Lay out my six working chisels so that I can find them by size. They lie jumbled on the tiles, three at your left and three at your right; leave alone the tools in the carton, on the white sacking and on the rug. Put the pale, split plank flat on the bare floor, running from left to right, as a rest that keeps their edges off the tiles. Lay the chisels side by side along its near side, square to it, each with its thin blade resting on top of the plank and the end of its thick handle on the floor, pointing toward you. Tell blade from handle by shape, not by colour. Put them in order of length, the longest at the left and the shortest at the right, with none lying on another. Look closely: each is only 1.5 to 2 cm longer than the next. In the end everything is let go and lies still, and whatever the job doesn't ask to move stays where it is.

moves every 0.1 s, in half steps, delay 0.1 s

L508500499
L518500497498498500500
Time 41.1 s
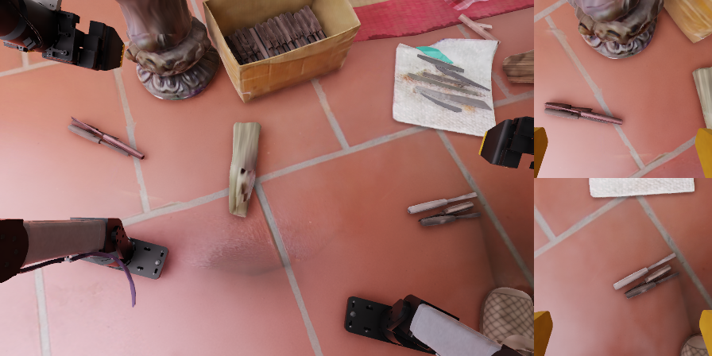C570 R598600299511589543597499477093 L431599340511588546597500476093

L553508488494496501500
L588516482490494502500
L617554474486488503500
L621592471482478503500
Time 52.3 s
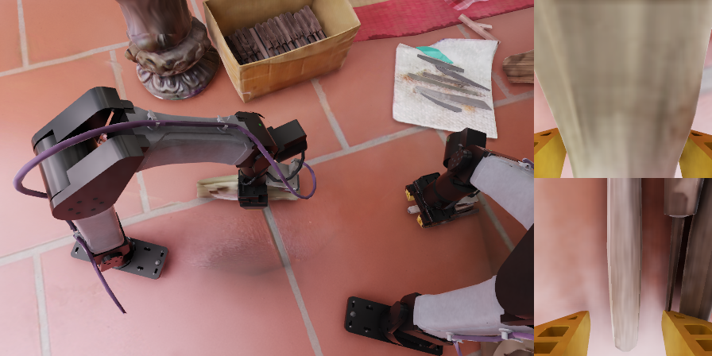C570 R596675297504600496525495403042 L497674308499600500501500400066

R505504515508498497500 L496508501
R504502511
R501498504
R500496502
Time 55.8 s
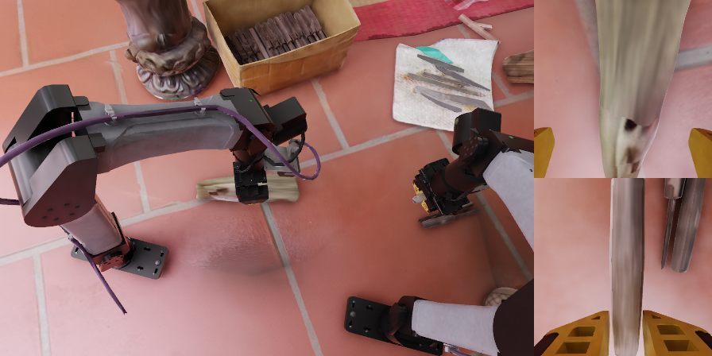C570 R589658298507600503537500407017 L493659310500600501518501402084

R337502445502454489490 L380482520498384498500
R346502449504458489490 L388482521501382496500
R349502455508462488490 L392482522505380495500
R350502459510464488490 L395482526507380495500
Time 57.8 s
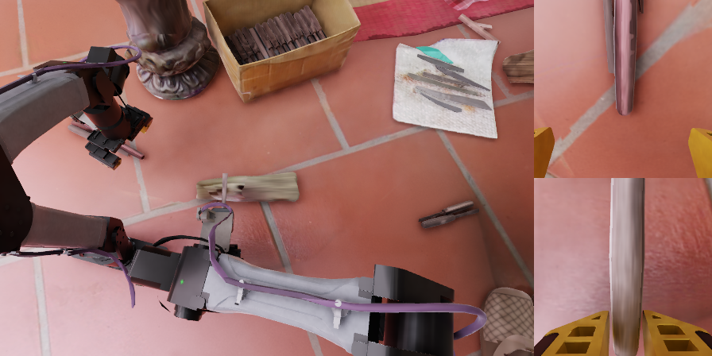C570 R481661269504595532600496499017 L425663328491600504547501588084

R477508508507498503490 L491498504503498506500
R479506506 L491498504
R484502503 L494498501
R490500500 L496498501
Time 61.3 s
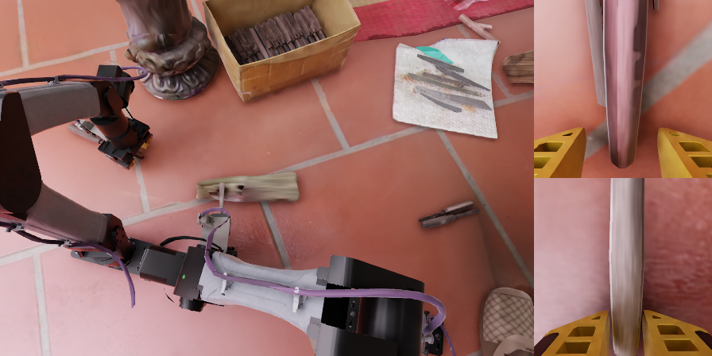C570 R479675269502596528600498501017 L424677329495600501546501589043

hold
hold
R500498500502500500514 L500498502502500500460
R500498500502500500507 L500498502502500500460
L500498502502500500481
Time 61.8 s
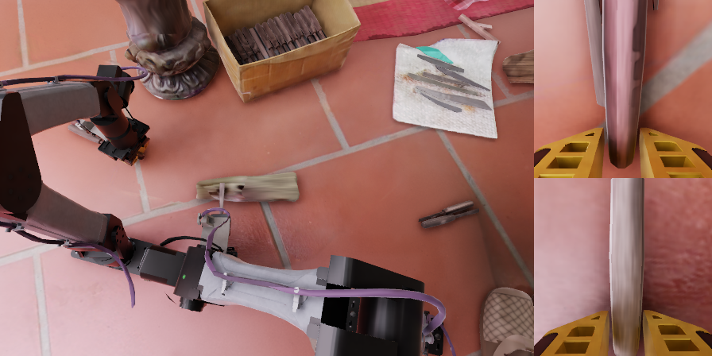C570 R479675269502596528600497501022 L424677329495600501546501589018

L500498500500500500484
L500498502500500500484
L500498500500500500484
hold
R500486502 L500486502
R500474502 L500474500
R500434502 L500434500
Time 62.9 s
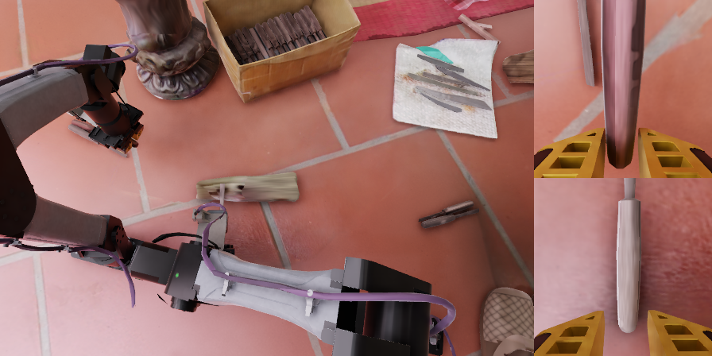C570 R479666269503596528600497501024 L425664332496600506547496588017

R644440528492536499500 L580472440489526506490
R678472530487544498500 L592484438493530507490
R684484527484546499500 L590490437498528509490
R673486521485546505500 L577496433500524510490
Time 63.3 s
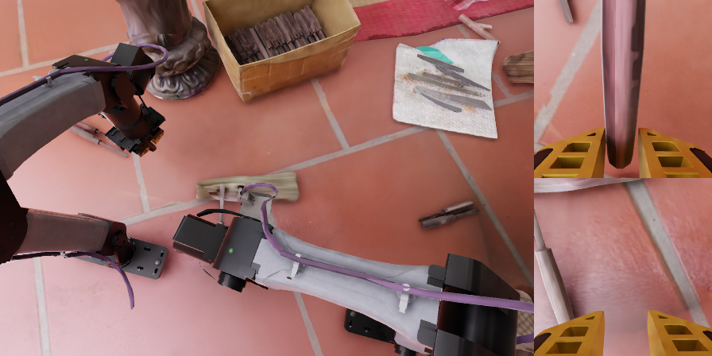C570 R501658275507596526599497484024 L440659325497600506563497577017

R666484520485546509500 L571498432500524512490
R666486518485544509500 L561498432502524512490
R664490516483540509500 L555496433502524512490
R663492514483536509500 L544496429505522513490
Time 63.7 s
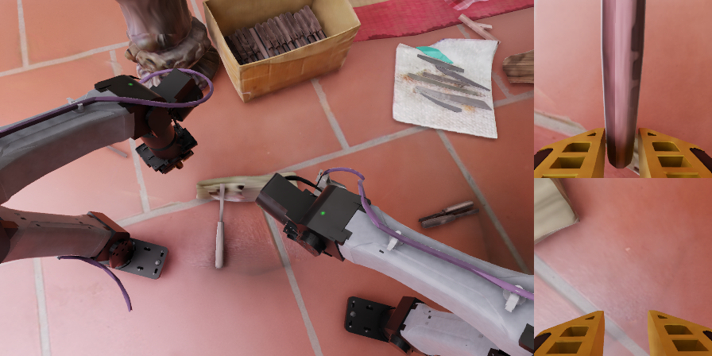C570 R530656283511598518589498455024 L456659315498600507578498562017

R661494511483532509500 L537496426506524513490
R659494511484530511500 L526498420506524513490
R654494510484526513500 L519496417508524511490
R651496513486524515500 L508496413508524511490
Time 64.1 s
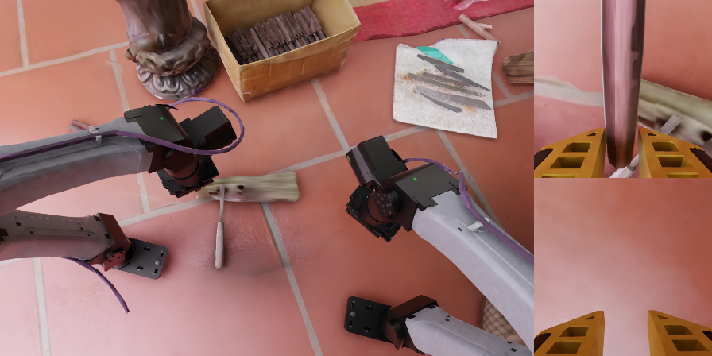C570 R560656289512599510572498431024 L467659302498600509590498544017

R645496516486522515500 L502496412510524510490
R641496525489522516500 L493498408510524512490
R641490539495522517500 L489498406512522512490
R645496544499524518500 L483506406512522510490
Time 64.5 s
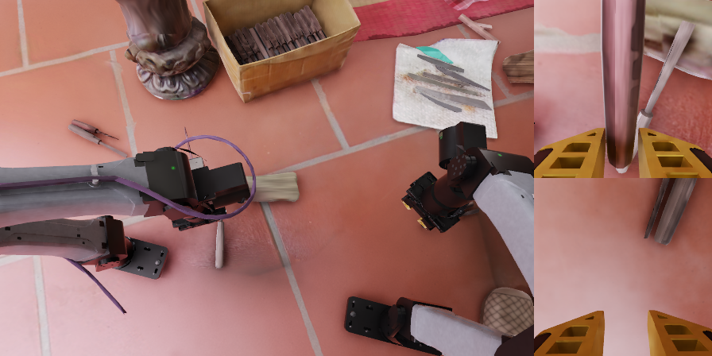C570 R589658291509600499554495416024 L472659285500599511597498524017

R647504546501526518500 L477512407514520510490
R641518545501526518500 L473518411514518508490
R634524544503526516500 L474520417515518505490
R594516535505518513500 L478518447515508505490
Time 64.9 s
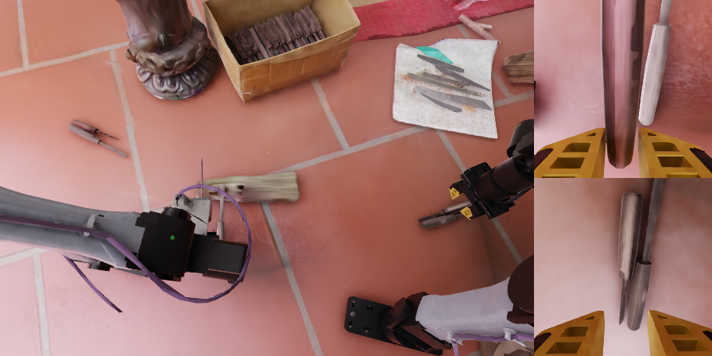C570 R616661297502600495535495407024 L471661266501599513600499503017

R556506528506510511500 L483516475515500505490
R516496519506504509500 L492510499513492502490
R499490516506500509500 L496506511512492500490
R492490512504498509500 L496504513510494500490
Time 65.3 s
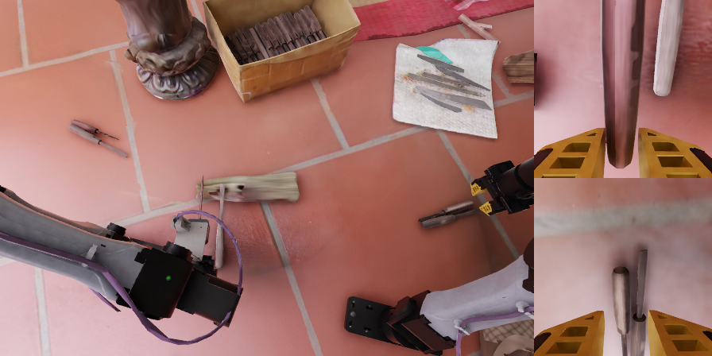C570 R628664299500600496528496404024 L469663259500599515600500499017

R492492510503498508500 L497504515510496500490
R490492510503498508500 L496504513511498502490
R489494508503498508500 L494504513511498502490
R493494507501500508500 L496504511511498502490
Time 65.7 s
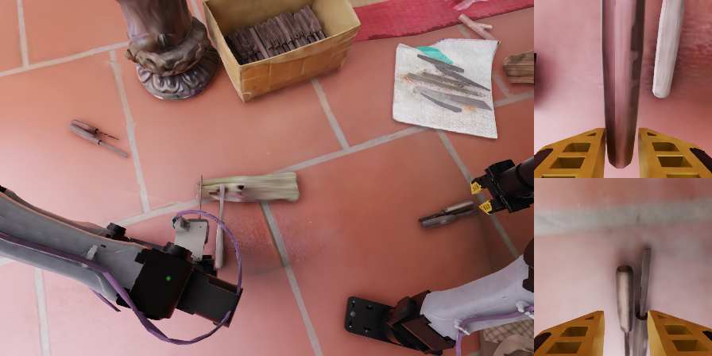C570 R628663300499600497528497404024 L469663259500599516600500500017

R495496505 L496502509506498501490
R496498501 L497500507
R496500499 L497500505
hold
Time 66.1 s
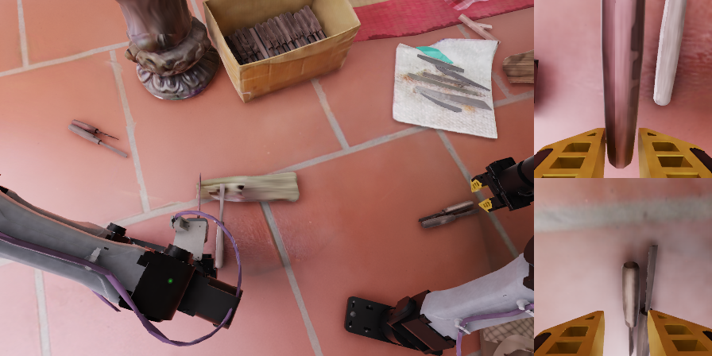C570 R627663301496600497528498404024 L469663260500598519600500501017

hold
hold
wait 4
R500504500502500498519 L498502498
R498510500502500498519 L498506498498500500490
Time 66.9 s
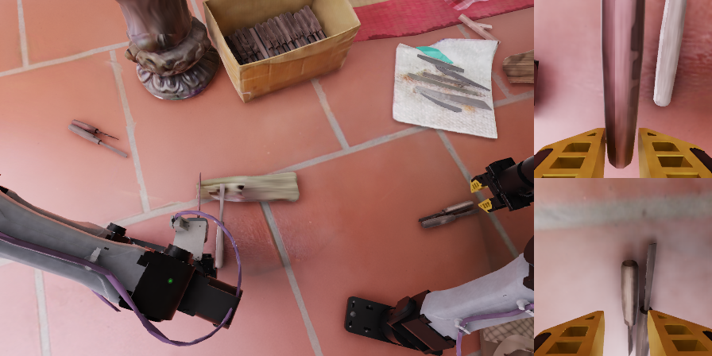C570 R627663300496600497528498404028 L469663261500598520600500501017

R496522503502498498510 L500518498492500501490
R494532503 L503528495486500501490
R494544503503496495500 L509536492484500499490
R495550507503496495500 L516542485483502495490
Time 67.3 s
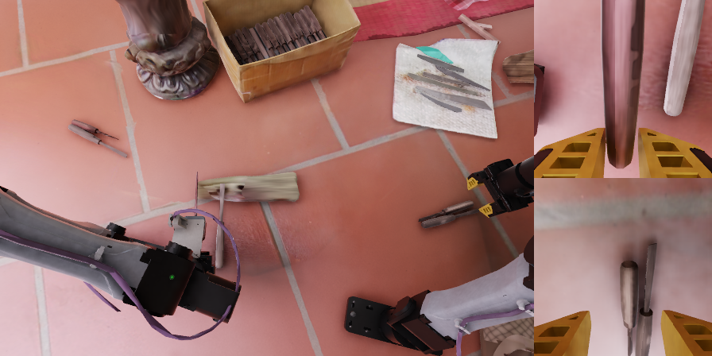C570 R626664300496600497528498404042 L467666262497598519600503502017

R498550509503496495500 L519540482485504495490
R502546510503498495500 L519536482487504494490
R502540510503498495500 L521530482489504494490
R501536508 L519526484491502494490
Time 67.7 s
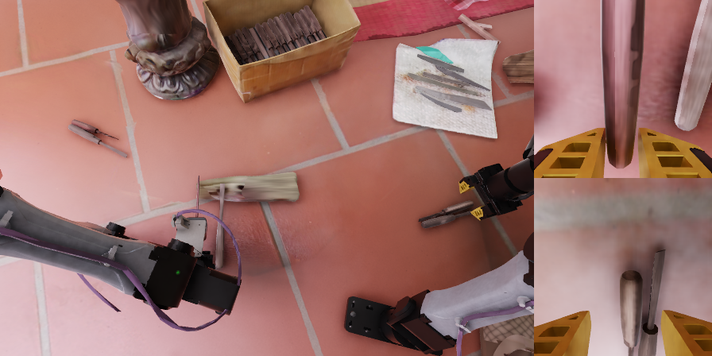C570 R626670300496600497529498404042 L467672262497599517600503501017

R501532506 L517522485491502496490
R499532504 L516520485491502496490
R499528504 L514516485491502496490
R498524502 L514512485491502496490
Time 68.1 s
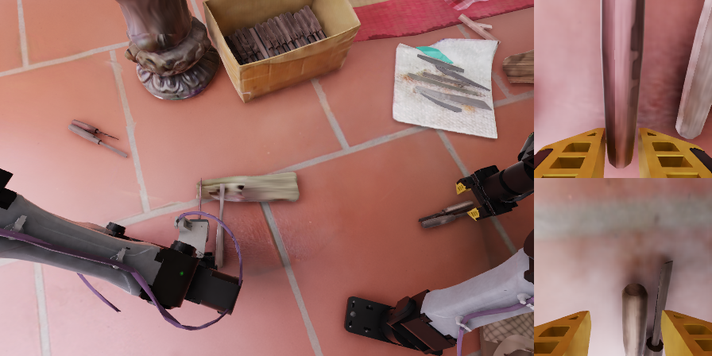C570 R626673300496600497529498404042 L467675262498599516600502501017

R498518502 L512508486491502498490
R496516503 L512506486491502498490
R496514501 L510506488491502498490
R496514501 L510506488491502498490
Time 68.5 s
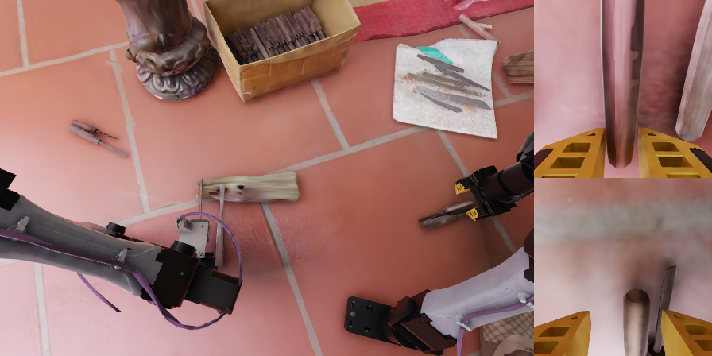C570 R626674301497600498529499404042 L468675261499599516600501501017

R496512501 L508504490494502499490
R500508500 L505504493
R500506498 L503502495
R499504496 L504500497
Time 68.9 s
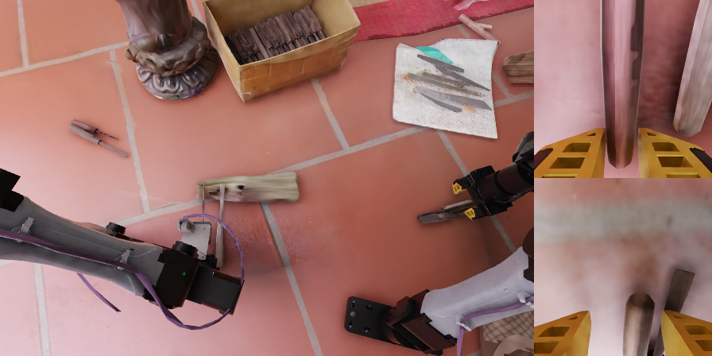C570 R626675301497600498530499405042 L468676260499599513600501500017

R501502496
R504498499
R504498499
R504496499
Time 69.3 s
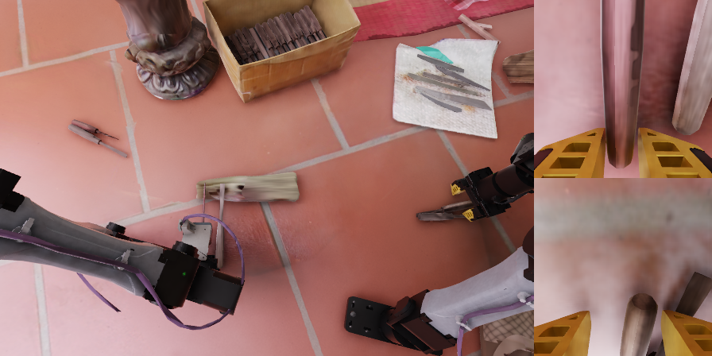C570 R625676301497600498530499405042 L469676260499599512600501500017

R504496499
R504496501
R502496502
R502498502
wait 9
R502498502500500500460 L502498502500500500514
R500498500500500500460 L502498502500500500507
R500500500500500500482
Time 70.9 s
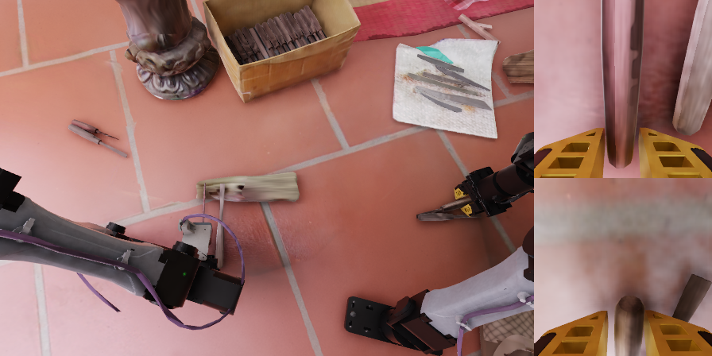C570 R626676301498600498530499405018 L469676260499599512600501500022

R498500498500500500484
R498500498500500500484
R498500498500500500484
hold
R498486498 L498488500
R500474498 L498474500
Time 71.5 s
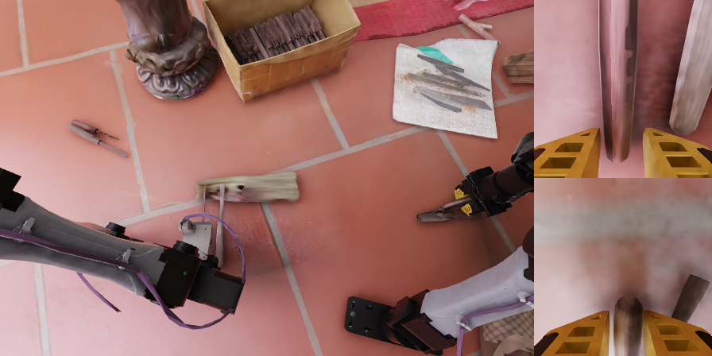C570 R626676301498600498530499405017 L469676260499599512600501500023

R500434498 L496434501
R500394498 L492400501
R483386495500484500490 L486390521500496500500
R463392487500466502490 L471402542501492506500
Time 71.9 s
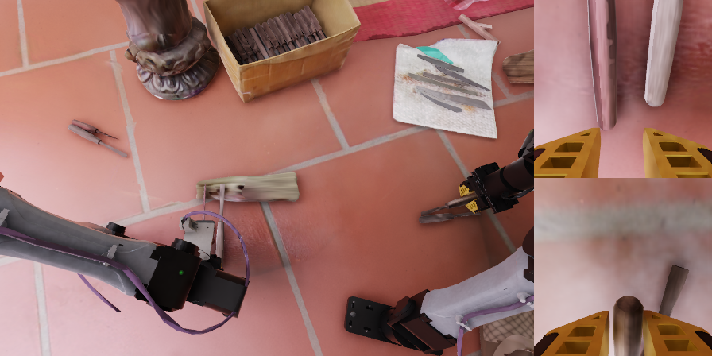C570 R627670302497600497530498405017 L473666259503599511600497501023

R418426473495426507490 L453444584505482513500
R388456466492392510490 L447474611505476515500
R367474462490368510490 L448492626504474511500
R359486453488356510490 L452498625503478508500
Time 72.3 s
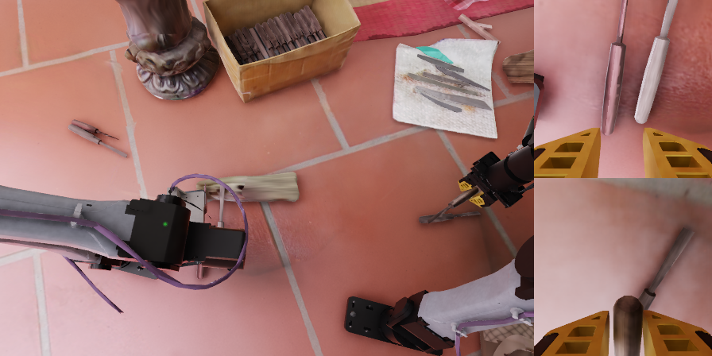C570 R616660302497600496561498421017 L471656273500599511599498517023

R365486454487350508490 L451502619503482506500
R372486455487348506490 L450506613501484506500
R376486454487350505490 L451506607503484504500
R377488452484350501490 L456506604503484504500
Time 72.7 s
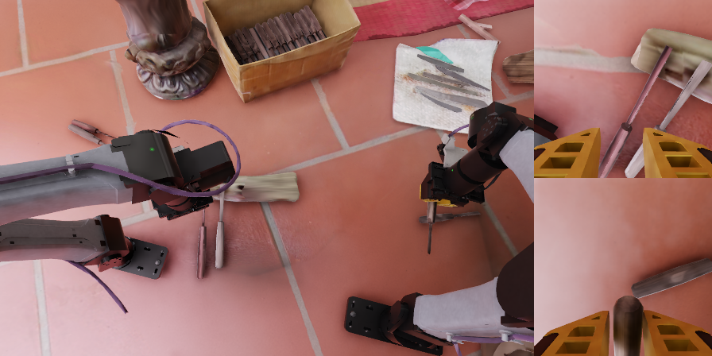C570 R593659298500599488599499485017 L463655294495599510593501537023

R381490449486352499490 L460504601504484501500
R383490449485352495490 L460498603508482497500
R389490449486354492490 L452496601511480496500
R391490451486356490490 L445496596511478496500
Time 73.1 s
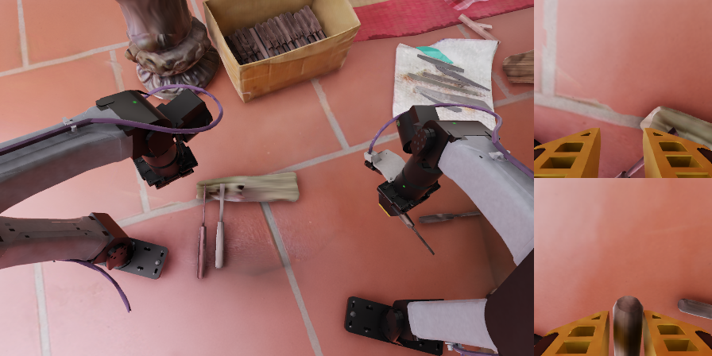C570 R571659293511599487580499560017 L453656309491599507585504553023

R396492452490358488490 L435498587510478498500
R398492454491358485490 L428496583510476498500
R401492457495358485490 L417496576510476498500
R402492463497358484490 L410496572510476500500
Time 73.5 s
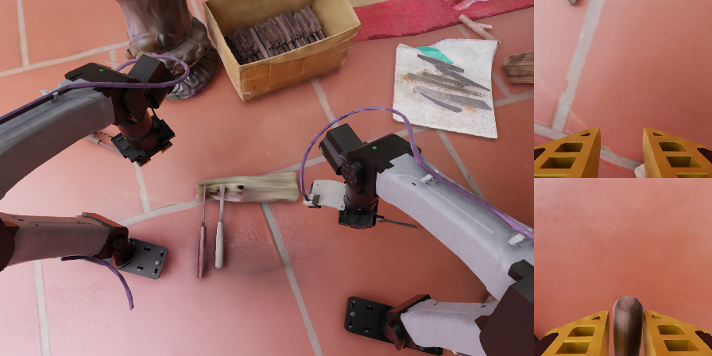C570 R550659287524597497515500599017 L440657321489599505573504568023

R399494472501358486490 L402498563510476500500
R395494481506358487490 L397498560510476500500
R388502486510358490490 L388508555511476502500
R380510492513356492490 L384518554511476502500
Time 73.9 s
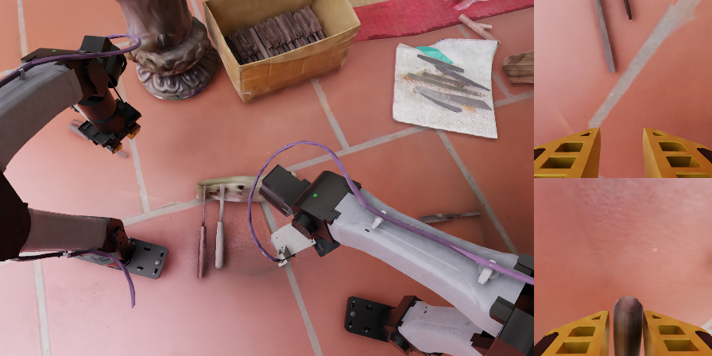C570 R532658280525595516443501582017 L422657328488599503558504581023

R379518496513360494490 L385530550511478502500
R382526498515362493490 L385534550513478504500
R413522500513394495490 L415526546515486503500
R440518503509424496490 L443514543515494503500
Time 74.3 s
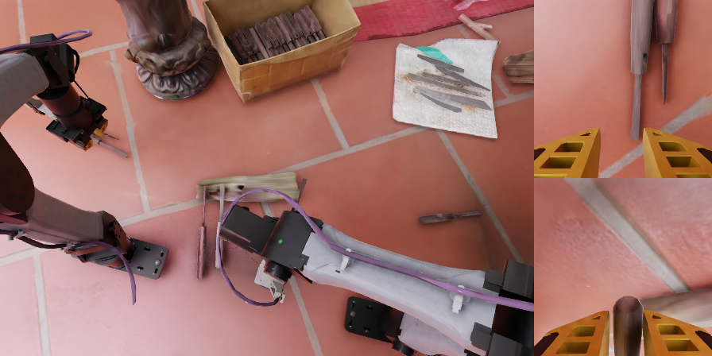C570 R514661277509594533403500526017 L403662331488599499543506590023

R469510506508456499490 L472502538515502503500
R483508507506474499490 L488498533513504504500
R494508503504486499490 L495498527511502502500
R498508500504490499490 L496498523511500502500
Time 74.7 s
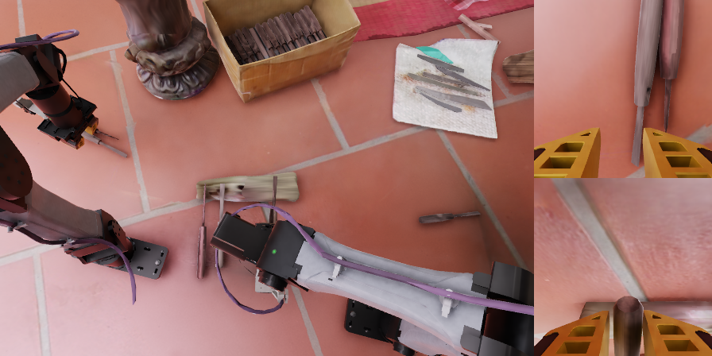C570 R508661277502593536400501503017 L398664333487599501542505591023

R502508500502494500490 L496498523511500502500
R502508500 L496498521511500502500
R500504500 L497498519508500501500
L500500512
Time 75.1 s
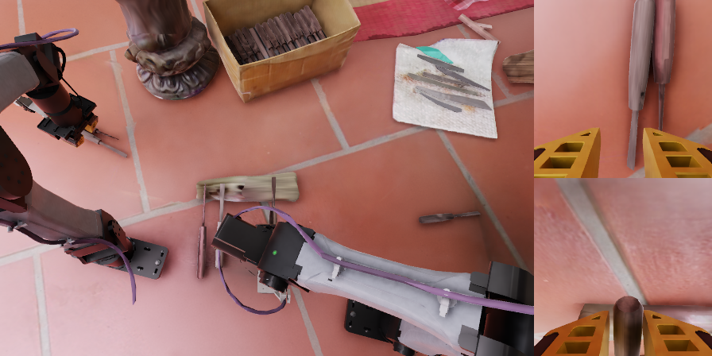C570 R509663277502593537400502500017 L397664335486599503542503591023

L501500508
L503500504
hold
hold
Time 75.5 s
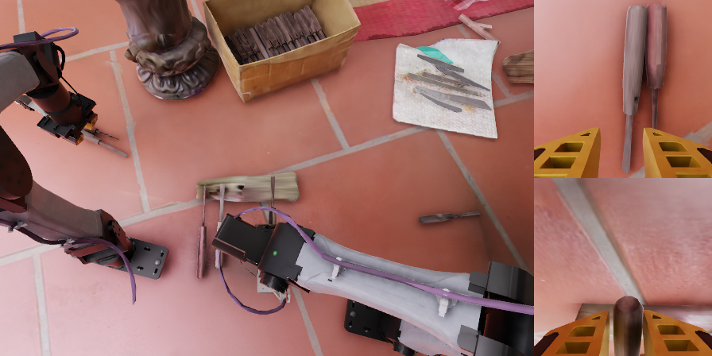C570 R509663278501593537400501499017 L397664336486599505542501591023

hold
hold
hold
hold
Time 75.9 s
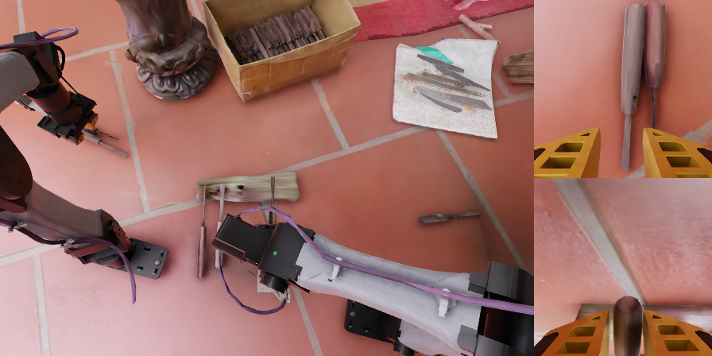C570 R509663278501593537400501499017 L397664336486599506542501591023

R502502500 L500506500498502500519
R500506502 L500510500498502500519
R501518504502500500490 L498522500500504500509
R498526509504500501490 L498532500500506500500
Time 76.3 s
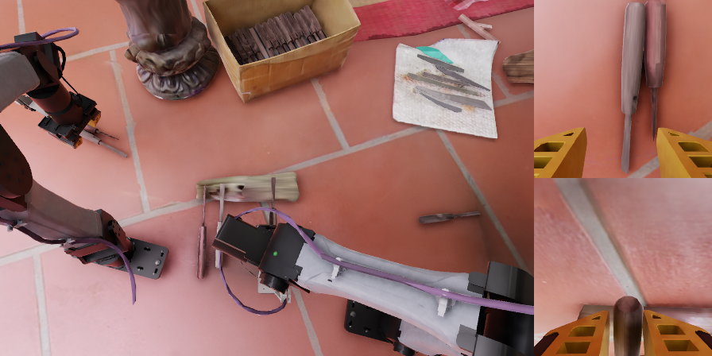C570 R509663277501593537400502499017 L397664336487599505542501591042

R498536509 L499542496500506500500
R496544509 L502552487496506501500
R494544509 L501552486496504499500
R493540507 L500548490
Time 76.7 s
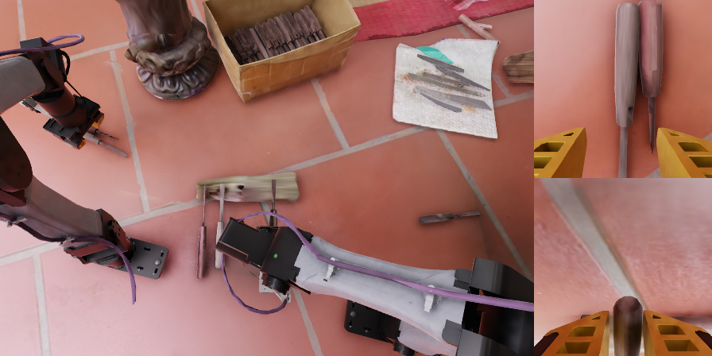C570 R509668278501592538400502499017 L397669337486599507544500590042

R493530507 L501540492
R495526507 L500536490
R497524507 L500532488
R499526504 L501532486
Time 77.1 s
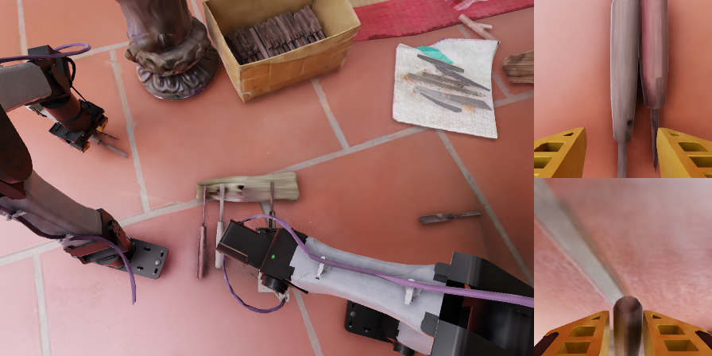C570 R509672278500592539400501499017 L397673338486599507545500589042

R499522504 L501528484
R499516504 L503526481
R501512504 L503524481
R501510504 L504524479494500499500
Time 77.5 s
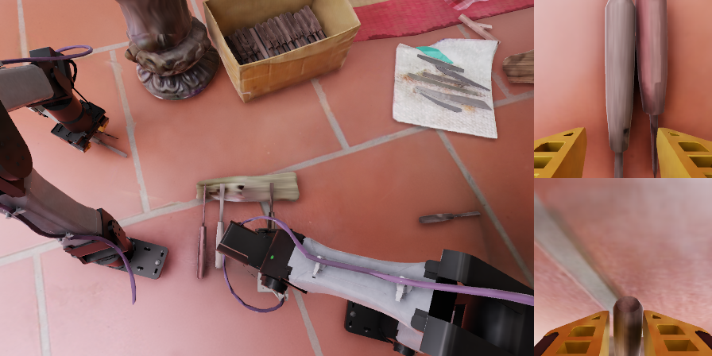C570 R508674278500592539400500499017 L397674339486599509545499589042

R503510504 L504524477494500499500
R503510504 L503524475492500499500
R503508504 L503524475491500498500
R503504504 L505522475491500498500
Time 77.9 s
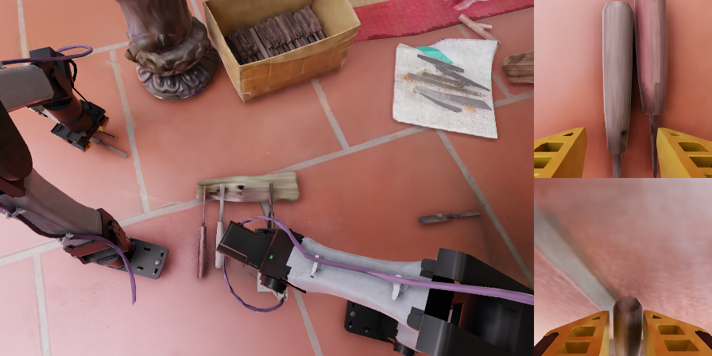C570 R508675278500592539400501499017 L397674339486599509545498589042

L505522475491500498500
L503522475492500499500
L503522475491500498500
R500500500502500500514 L505522475491500498500
R500500500502500500507 L505522475491500498500
L505522475491502498500
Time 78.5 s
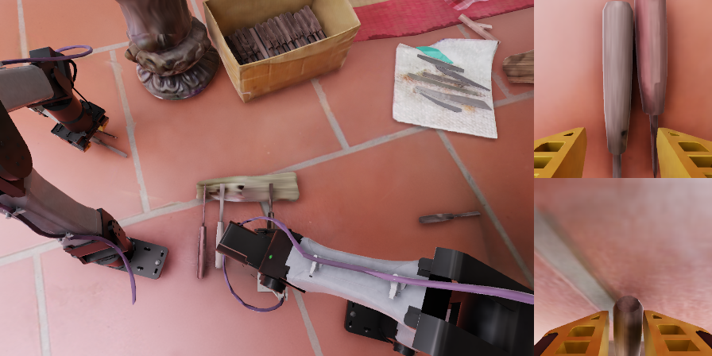C570 R508675278500592539400501498022 L397674339486599509545498589042

L505522475491500498500
L505522475491500498500
R502502498 L505522475491500498500
R502502498 L505522475492500499500
R502490498 L505516481491500498500
R502478498 L504510487491500498500
R500438498 L503502493491500498500
R498400500 L502494500492500499500
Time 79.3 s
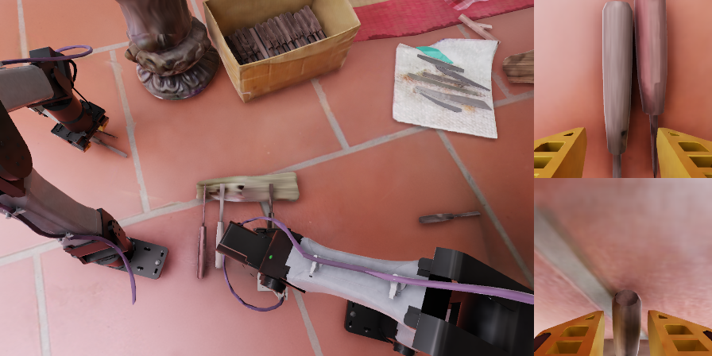C570 R509675279501592540400502499024 L397674339486599509545498589042

R507376503498516502500 L501492496492500499500
R517372503499528504500 L502490489492500499500
R559414499492566501500 L502490479494500499500
R597452498486598499500 L503490475494500499500
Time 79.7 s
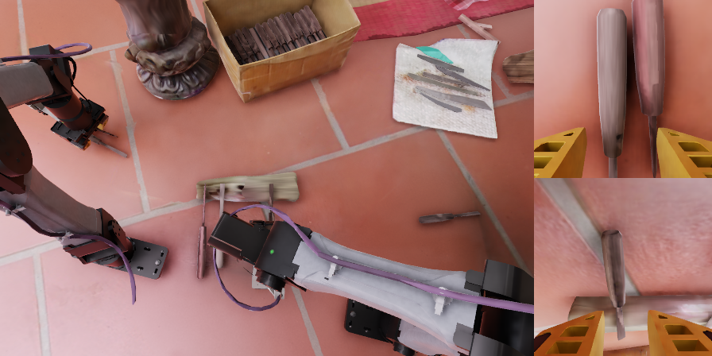C570 R507660280501592540400499505024 L396674340486599509545498589042

R620472500482626501500 L505492471
R622476498483640505500 L504492469
R612476491484646513500 L506496468494500499500
R608478488485648517500 L505496471
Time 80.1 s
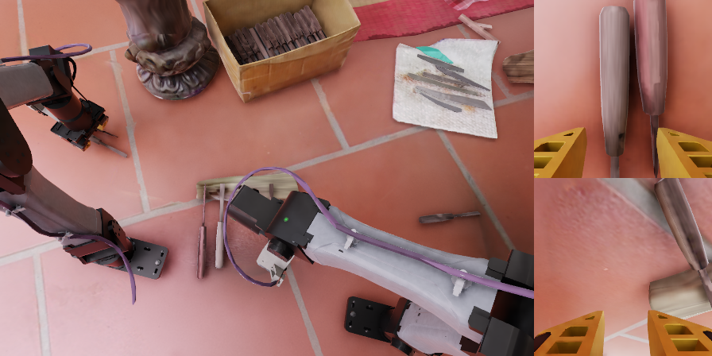C570 R524658283522594528420501560024 L396674340486599508545499589042

R603478485490648520500 L505500473
R599476484492648522500 L505504475
R596476478496646523500 L505508475
R597482474496644523500 L504510477
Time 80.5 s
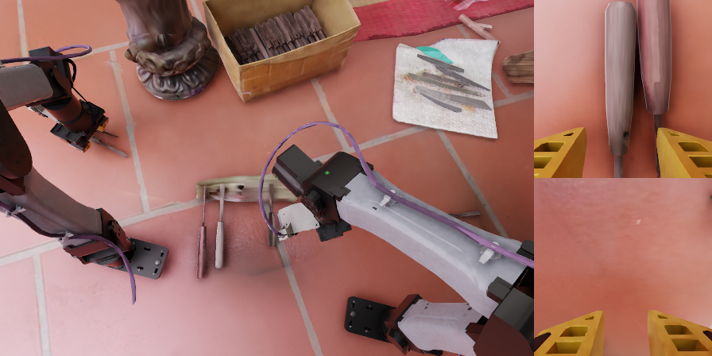C570 R541657286527596507482497598024 L397675339486599508545499589042

R593486473498644523500 L503508483
R587486478500644522500 L500508488
R584486482504642522500 L500510490
R581486485508642521500 L500510490
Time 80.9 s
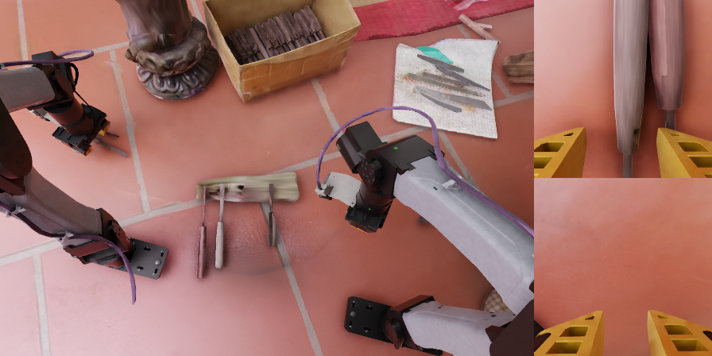C570 R558657287518598493554496584024 L397676337487599506545500589042

R577486488512642518500 L500510490
R575486496517642515500 L500508490
R574486505520642510500 L500506490
R576486512524642508500 L500506490
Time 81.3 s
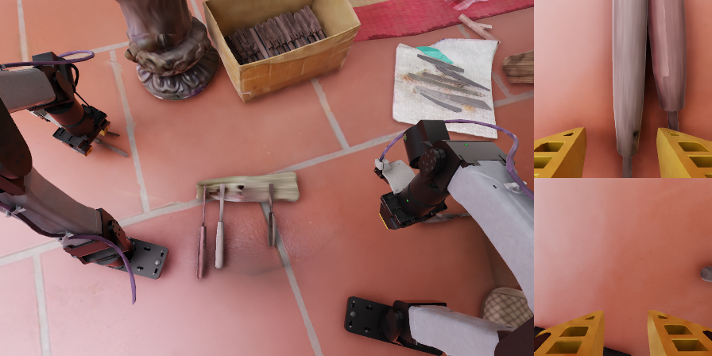C570 R575657286507599489597496525024 L397676337487599507545500589042

R579488518525642503500 L500508488
R581490522526642499500 L500506490
R584500523526642495500 L499504492
R586510525525644491500
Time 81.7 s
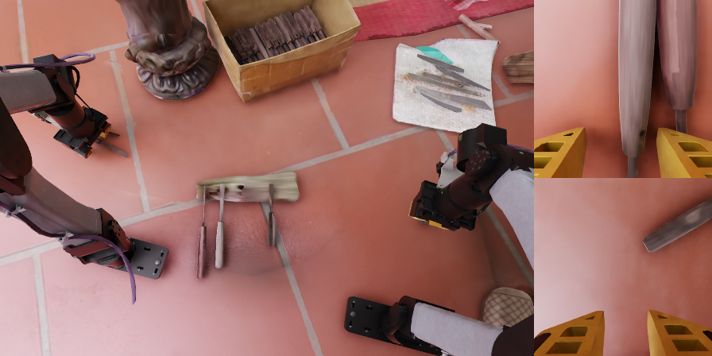C570 R590657287504600495589495454024 L397677336487599506545501589042

R586522527520640488500
R588534524516638487500
R569528520512606488500
R552514519512578488500
